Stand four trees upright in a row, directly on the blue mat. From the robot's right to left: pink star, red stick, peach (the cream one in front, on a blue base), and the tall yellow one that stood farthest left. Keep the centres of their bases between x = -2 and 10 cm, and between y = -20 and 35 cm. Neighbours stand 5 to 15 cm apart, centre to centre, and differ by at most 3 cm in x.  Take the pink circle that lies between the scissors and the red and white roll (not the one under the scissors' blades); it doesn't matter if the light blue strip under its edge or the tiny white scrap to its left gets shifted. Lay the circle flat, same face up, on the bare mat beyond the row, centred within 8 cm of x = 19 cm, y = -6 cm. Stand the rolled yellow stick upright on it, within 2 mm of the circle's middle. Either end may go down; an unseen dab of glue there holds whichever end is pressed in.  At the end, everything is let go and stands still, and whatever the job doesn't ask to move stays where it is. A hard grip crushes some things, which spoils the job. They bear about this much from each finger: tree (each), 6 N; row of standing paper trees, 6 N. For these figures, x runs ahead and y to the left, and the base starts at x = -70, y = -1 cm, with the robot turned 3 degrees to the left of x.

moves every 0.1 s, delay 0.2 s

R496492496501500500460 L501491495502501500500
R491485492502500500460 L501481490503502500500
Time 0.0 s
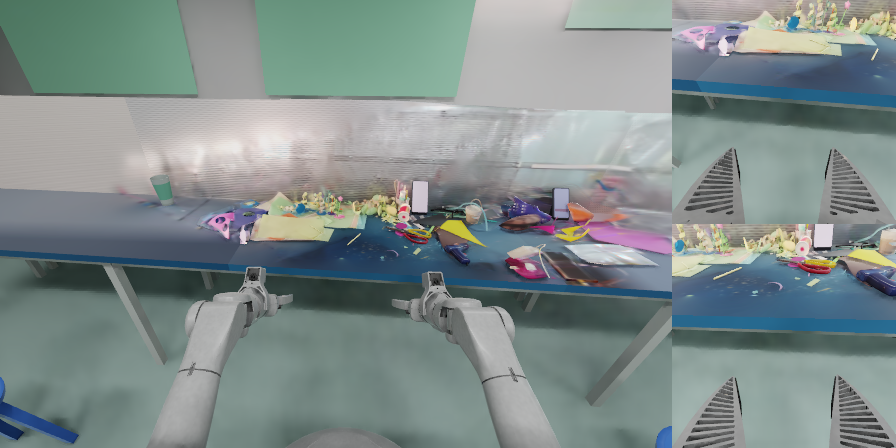C530 R565668409498566576600502500119e555606262 L451665410500565576600499501119e442606262 E500530

R484476485503500499460 L502469481505503500500
R480469480504500499481 L504460474507503500500
R477465477504500499490 L505457470508504500500
R478465476504500499500 L506457469508505500500
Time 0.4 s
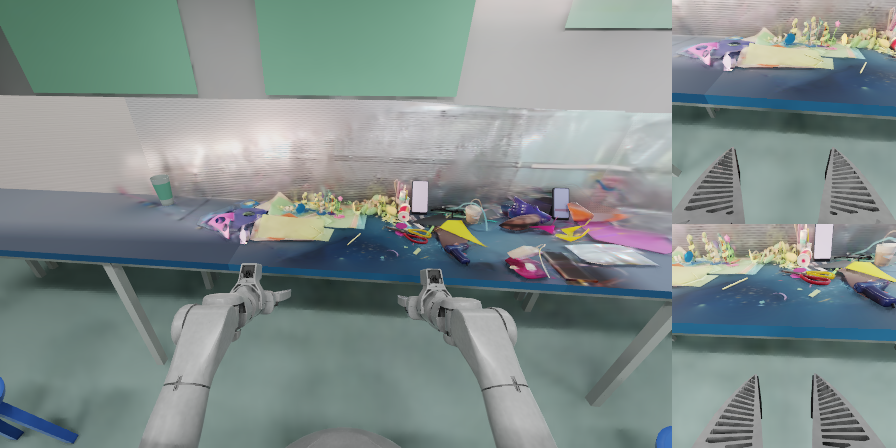C530 R560657404499562579600502500056e553607256 L451652405502558582600499499119e440607254 E500530

R481470480504500499500 L503463473507504500500
R485476483503500499500 L503469477505503500500
R489484487 L503478484504502500500
R492489491501500500500 L502486488503502500500
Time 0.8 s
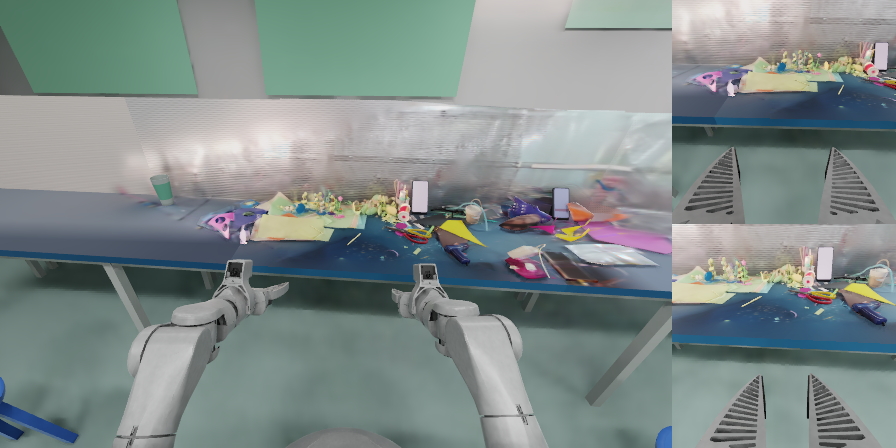C530 R552644397500557582600500500056e549607247 L453635395506549587600500493119e438607241 E500530

R496494495 L502493494
R498499497 L502497498
L502499500
L502499500
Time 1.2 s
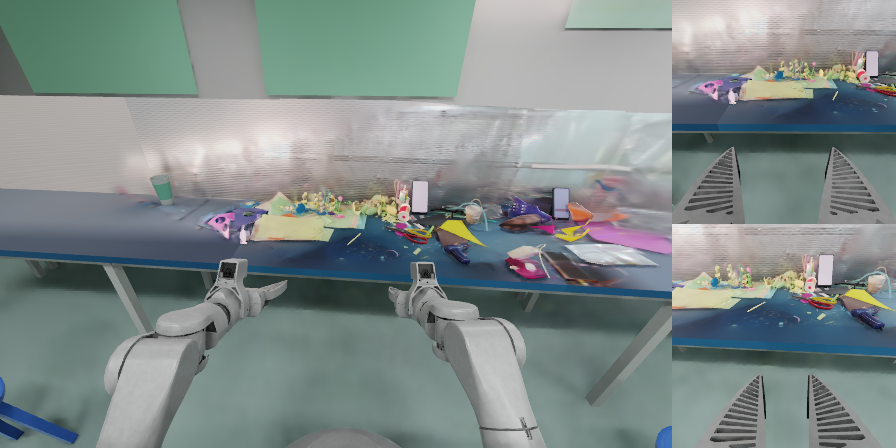C530 R550641395500556583600500500056e548606244 L453632392507547588600501492119e437607237 E500530

L502499500
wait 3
B505499499
B510497499
B515496500
B518495500
B520494500
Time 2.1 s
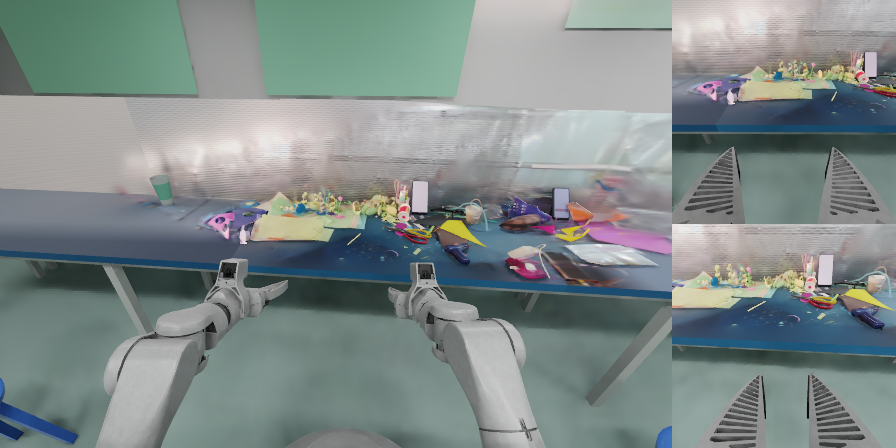C530 R550642395500556583600500500056e548606245 L453632393507547588600500492119e437607238 E500530

B521494500
B521494499
B521494499
B521494500
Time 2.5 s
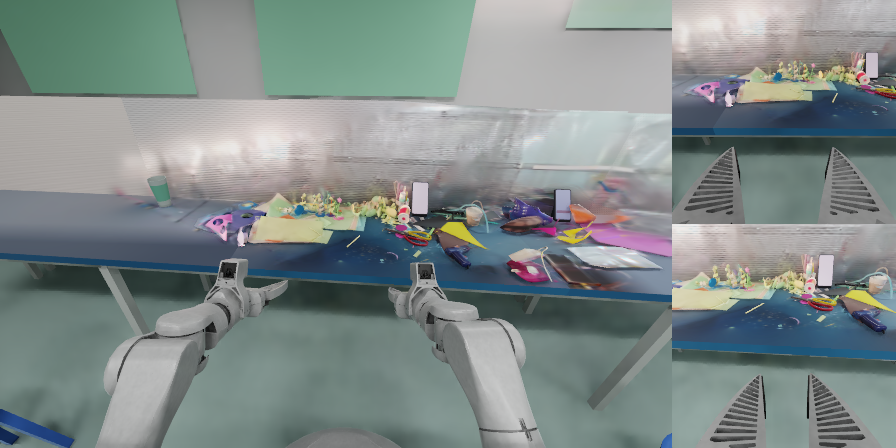C530 R550637394500556583600500500056e547601244 L453627392508547588600500491119e436602237 E500530

B521494500
B521494500
B521494500
B521493500
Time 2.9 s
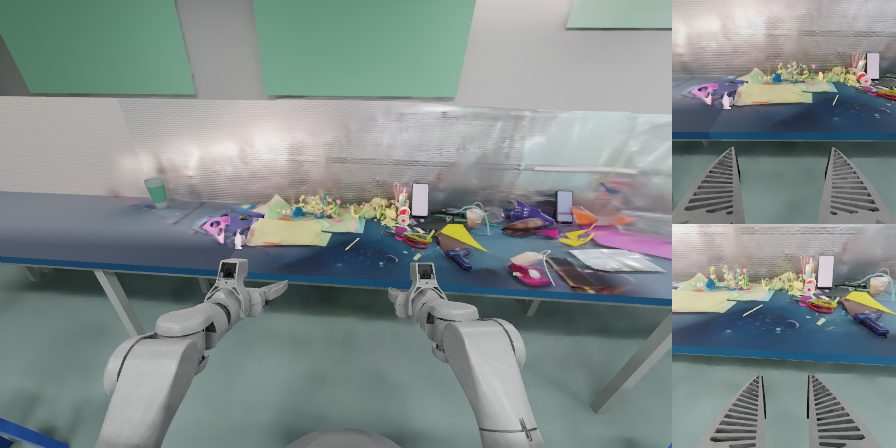C530 R547639394500556583600500500056e543603244 L450629393508547588600500491119e432604238 E500530

B521493500
B521493500
B521493500
B521494500
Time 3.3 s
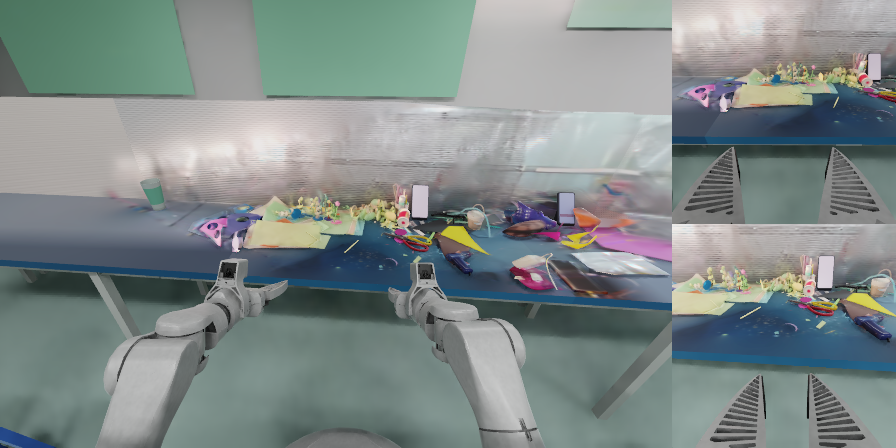C531 R551637392500556583600500500056e548602242 L454628390508547588600500491119e437603235 E500530

B521494500
B522494500
B522494500
B522494500
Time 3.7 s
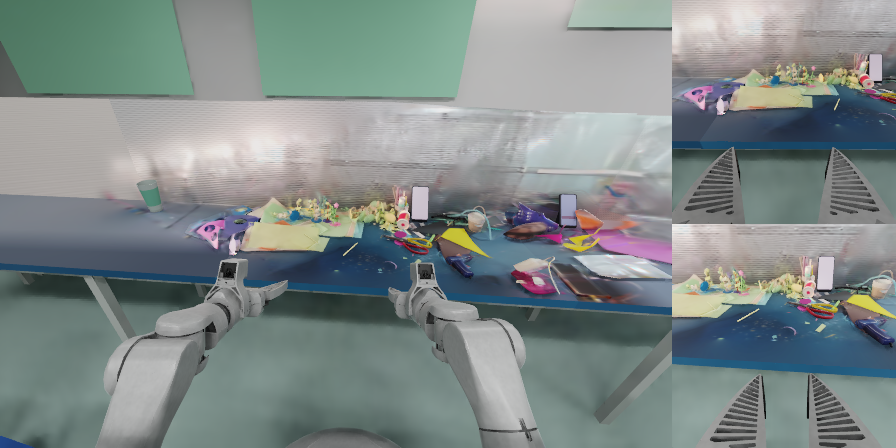C530 R549639394500556583600500500056e545603244 L452629392508547588600500491119e434604237 E500530

B521494500
B521493500
B521493500
B521493500
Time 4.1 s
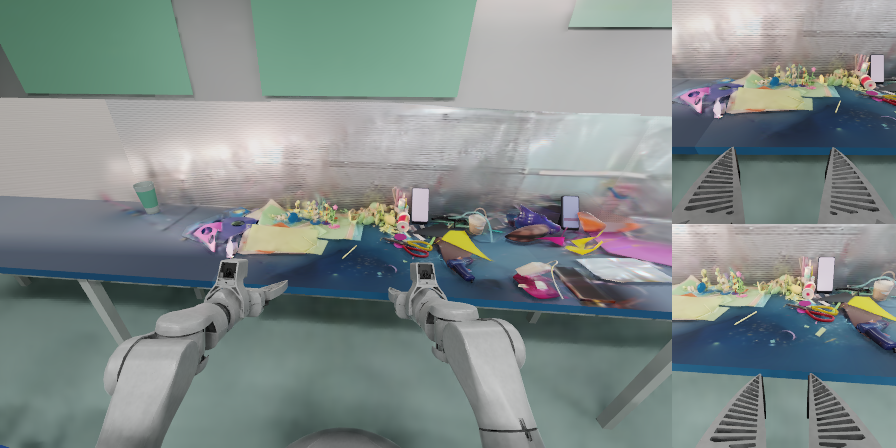C531 R546639395500556583600500500056e543603244 L449629392507547588600500491119e432604237 E500530

B521493500
B521494500
B521494500
B521494500
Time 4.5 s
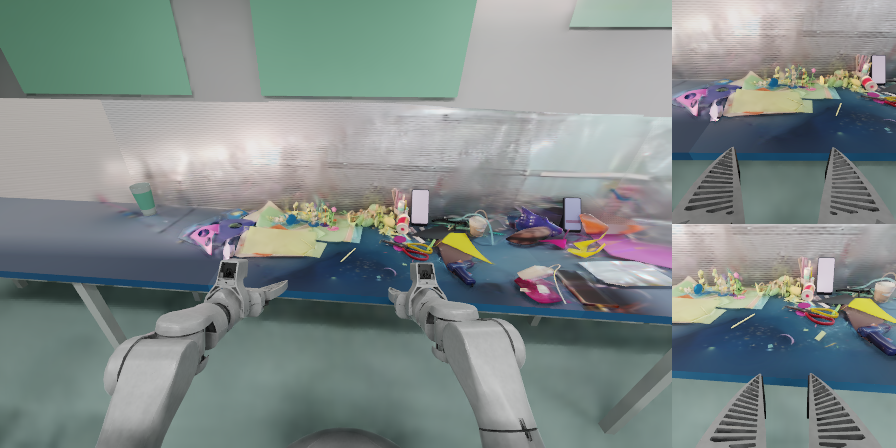C530 R545635393501556583600500499056e541600243 L448625392508547588600500490119e430600237 E500530

B521494500
B521494500
B521494500
B521493499
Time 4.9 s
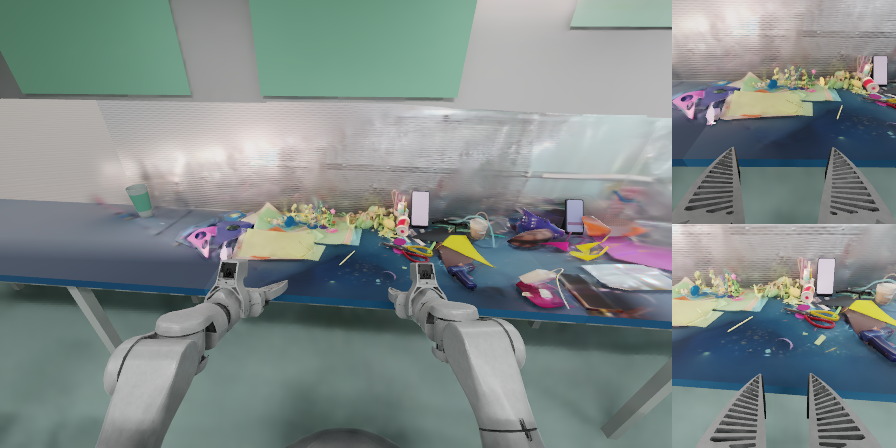C531 R550642393500556583600500500056e547606243 L453632391508547588600500491119e436607236 E500530

B521493500
B521493500
B521493500
B522494500
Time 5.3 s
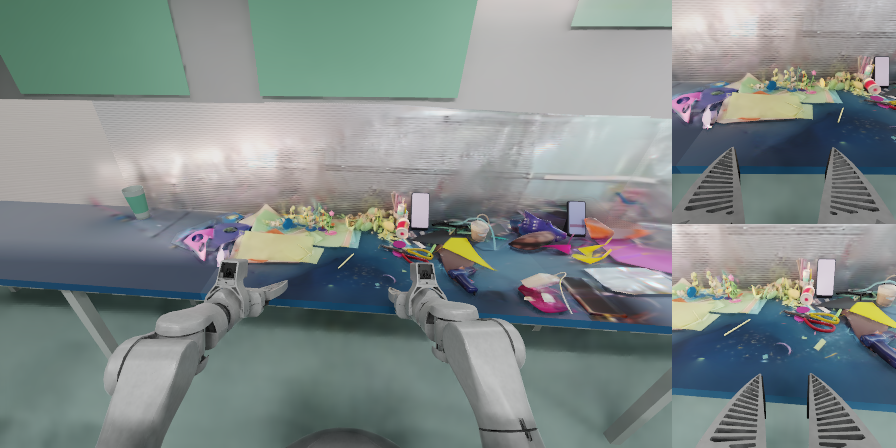C530 R547639394500556583600500500056e544603243 L450629391508547588600500491119e433604236 E500530

B522494500
B522494500
B521494500
B521494500
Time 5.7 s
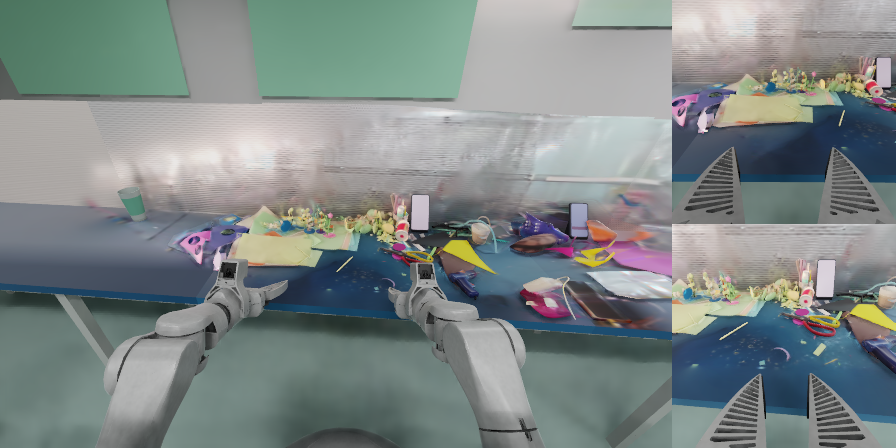C530 R545639395500556583600500500056e542603245 L448629393508547588600500491119e431604238 E500530

B521494500
B521494500
B521493500
B521493500
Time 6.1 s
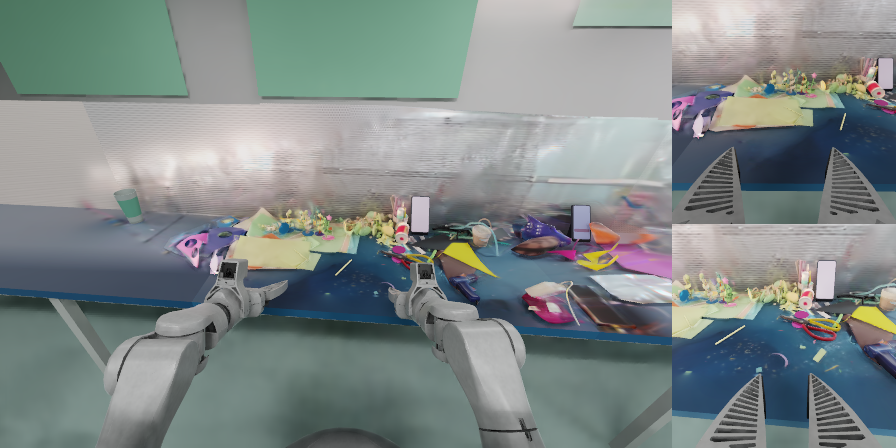C530 R548639391501556583600500498056e542604241 L451629390509547588599500490119e431605236 E500530

B521493500
B521493500
B521494500
B521494500
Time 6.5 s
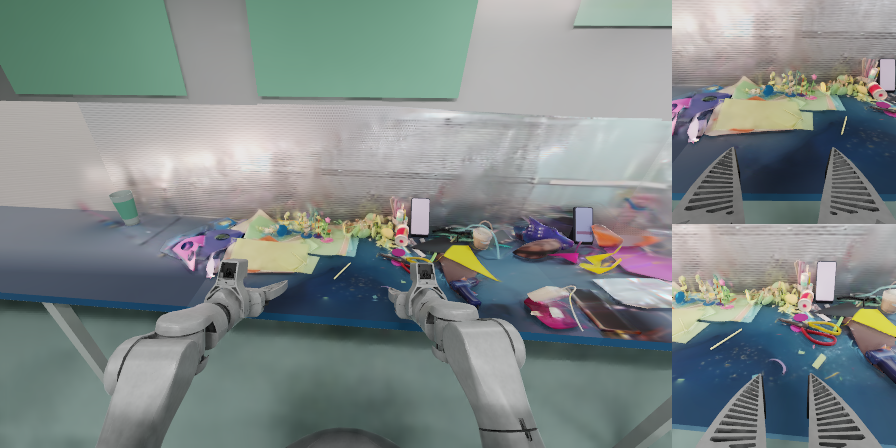C530 R548635394500556583600500500056e545600244 L451625392508547588600500491119e434601237 E500530

B521494500
B521494500
B521494500
B521493500
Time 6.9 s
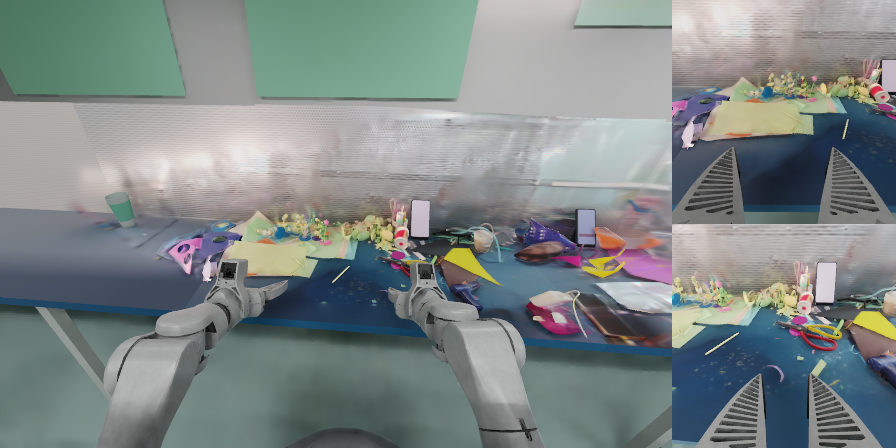C530 R547639394500556583600500500056e543603244 L450629392508547588600500491119e432604237 E500530

B521493500
B521493500
B522494500
B522494500
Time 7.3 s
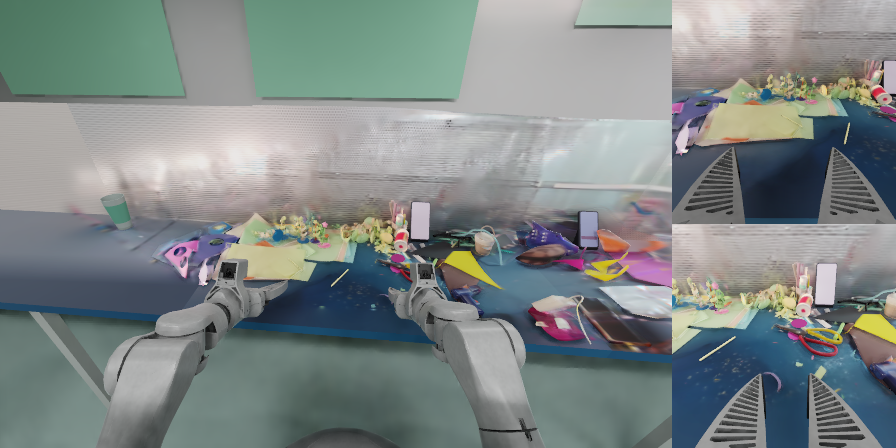C530 R547637396500556583600500500056e543602245 L450627394508547588600500491119e432602239 E500530

B522494500
B521494500
B521494500
B521493500
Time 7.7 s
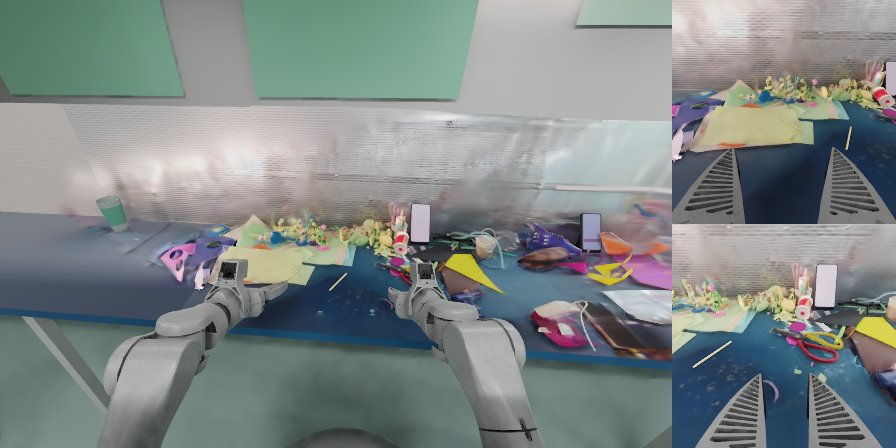C530 R546638391501556583600500499056e542603241 L449628389508547588600500491119e431604234 E500530

B521493500
B521493500
B521494500
B521494500
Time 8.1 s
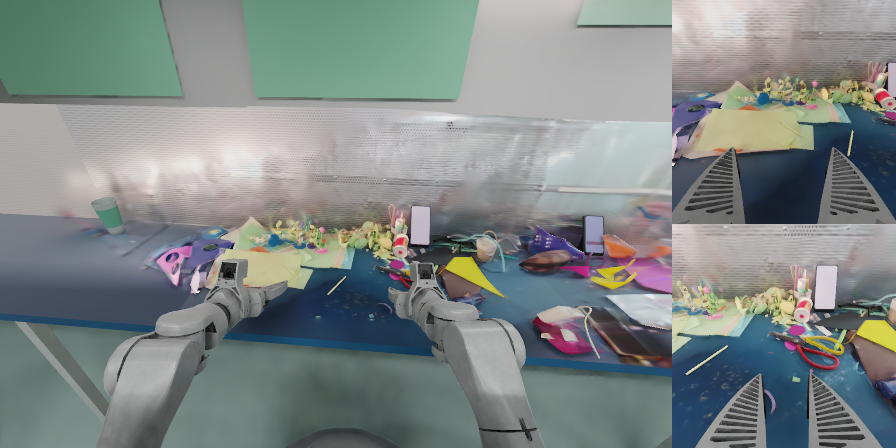C530 R550640395500556583600500500056e547604245 L453630393508547588600500491119e436605238 E500530

B521494500
B521494500
B521493500
B521493500
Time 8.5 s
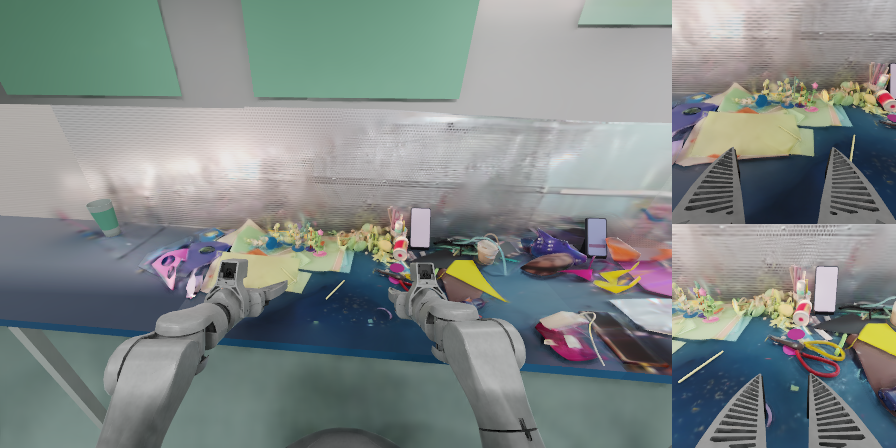C530 R547638395500556583600500501056e545603245 L450628392507547588600500492119e434603237 E500530

B521493500
B521494500
B521494500
B521494500
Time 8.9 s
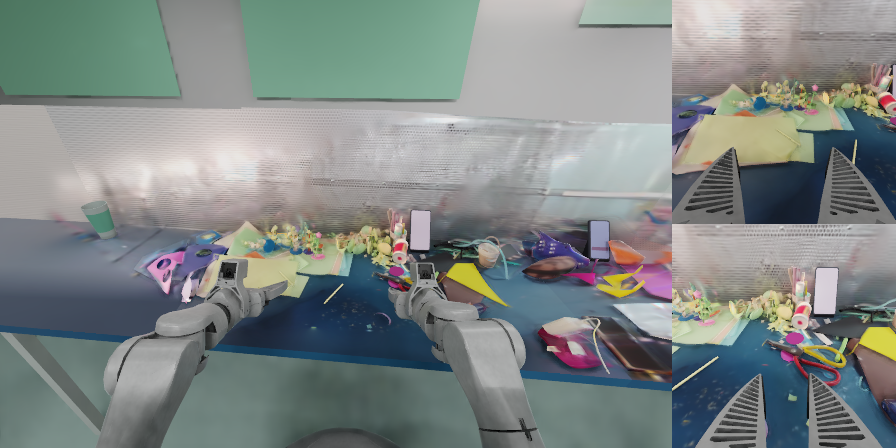C530 R548637396500556583600500500056e546601245 L451627393507547588600500492119e435602238 E500530

B521494500
B521494500
B522493500
B522493500
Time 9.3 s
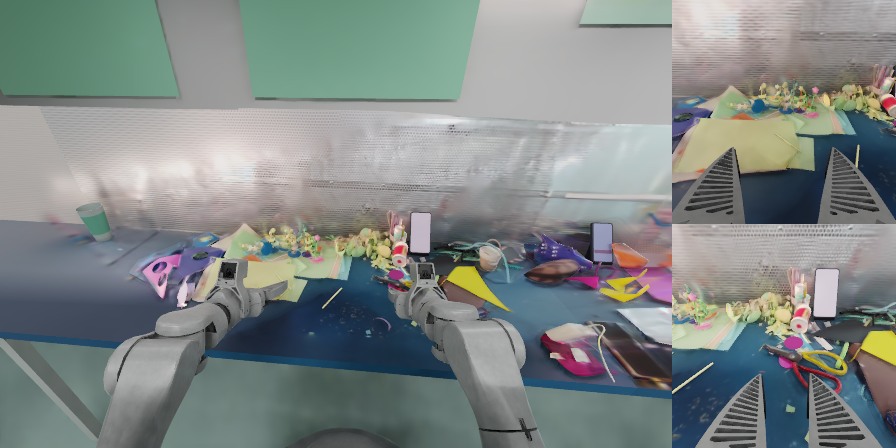C530 R552639393501556583600500499056e548604243 L455629392508547588600500491119e437604237 E500530

B522493500
B521493500
B521494500
B521494500
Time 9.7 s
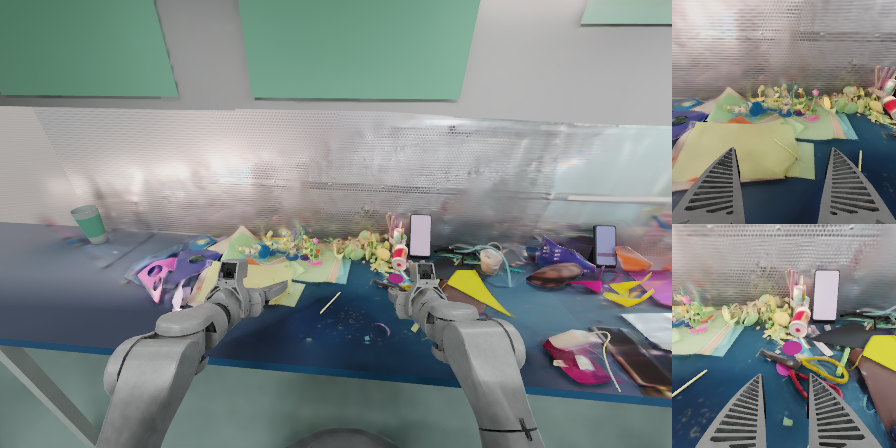C530 R548639396501556583600500499056e544604245 L451629394508547588600500491119e433604239 E500530

B521494500
B521494500
B521494500
B521494500
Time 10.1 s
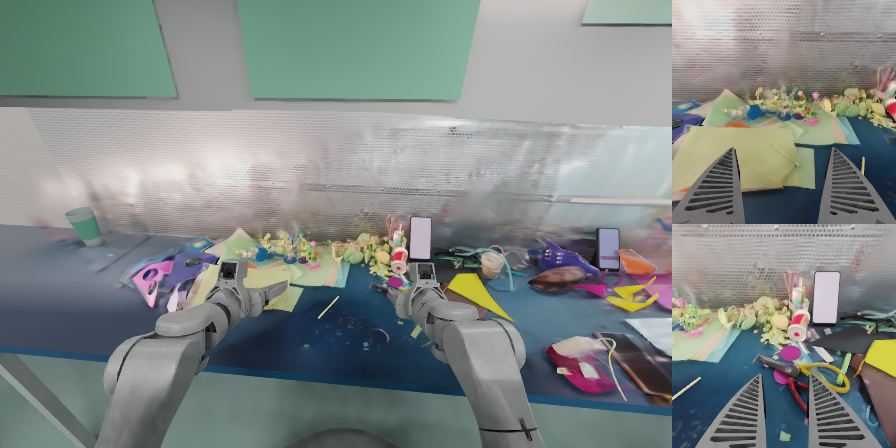C530 R547636394500556583600500500056e545601244 L450626392508547588600500491119e434601237 E500530

B521494500
B521493500
B521493500
B521493500
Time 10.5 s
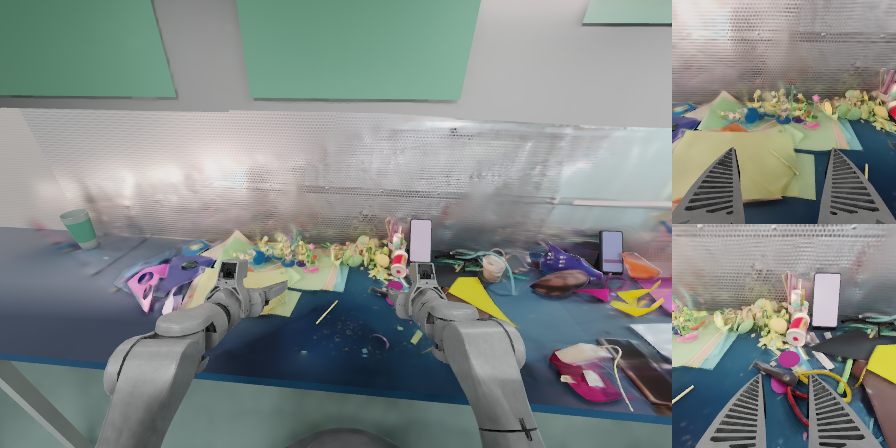C530 R548639396500556583600500500056e545603246 L451629394507547588600500492119e434604238 E500530

B521493500
B521494500
B521494500
B517495500
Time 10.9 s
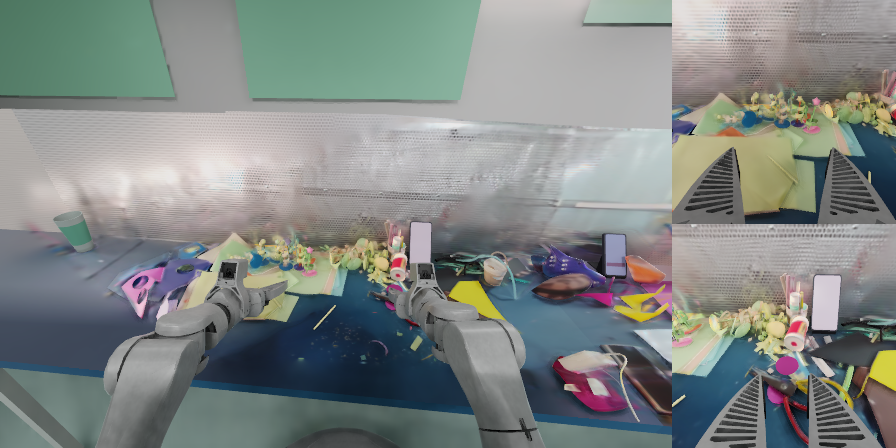C530 R547642394500556583600500500056e543606243 L450632392508547588600500491119e432607237 E500530

B512496500
B507497500
hold
hold
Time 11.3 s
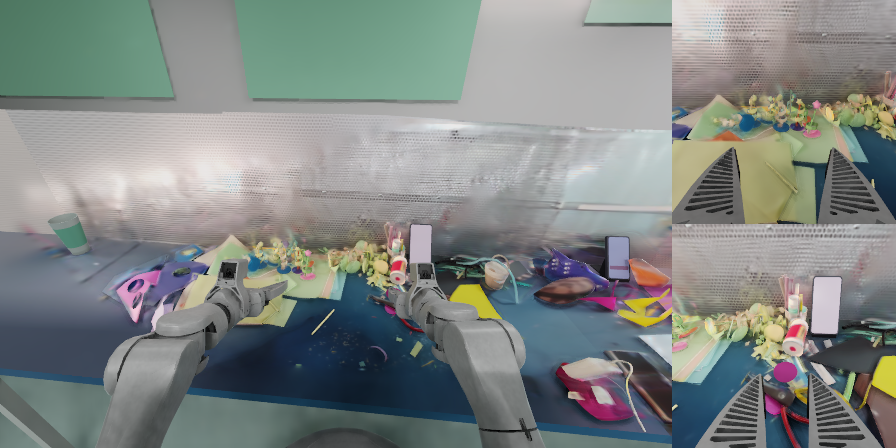C530 R549638394500556583600500500056e546603244 L452628392508547588600500491119e435603236 E500530

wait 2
R500505507499500499500
R500510513498500499500
R501516523496500498500
R503520530495501497500
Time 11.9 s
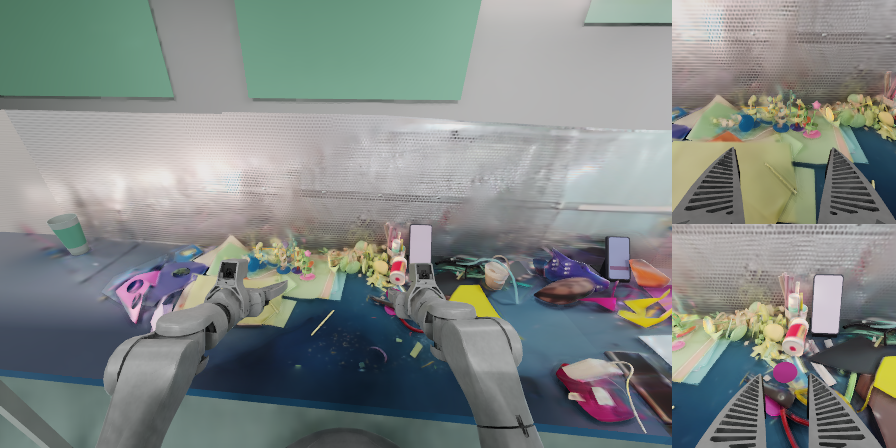C530 R548641396500558582600499501056e545603247 L452628391508547588600500491119e435603236 E500530

R505518530495501497500
R504515527496501498500
R505510520497501499500
R504505515498500499500
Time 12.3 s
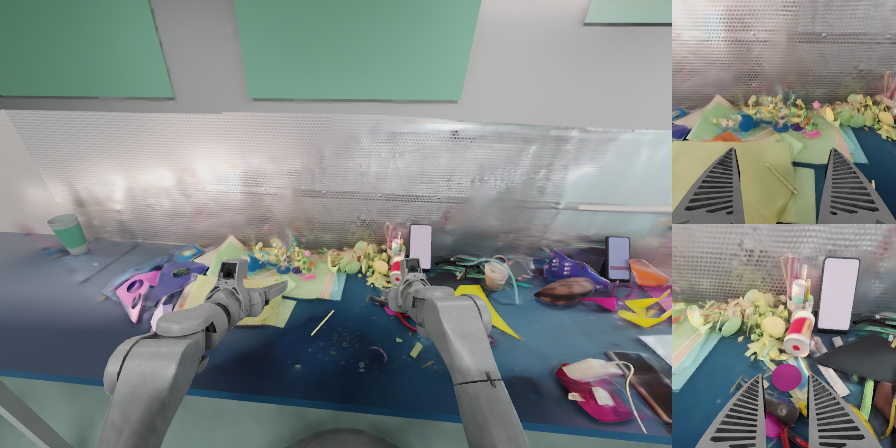C530 R548649406502564577600496501056e545601258 L452628391508547588600500491119e435603236 E500530

R503502510e506499511
R503502506
R502501503
R499499502
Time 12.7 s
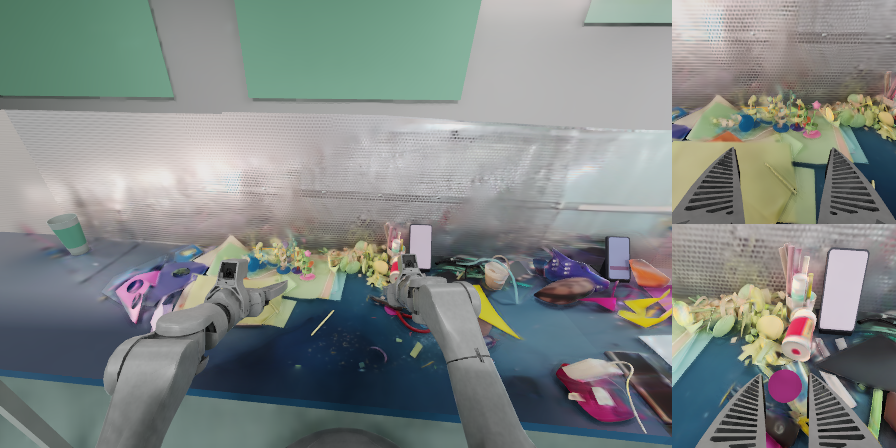C530 R549652410503565576600495500056e545600264 L452628391508547588600500491119e435603236 E500530

R499498502
R499499502
hold
hold
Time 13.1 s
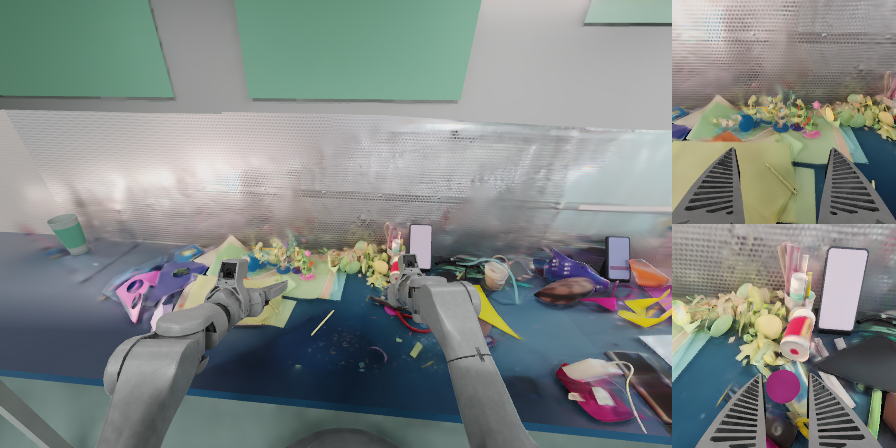C530 R549651410503565576600495500056e546600265 L452628391508547588600500491119e435603236 E500530

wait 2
R500505505
R500511509
R501512509
R502510506
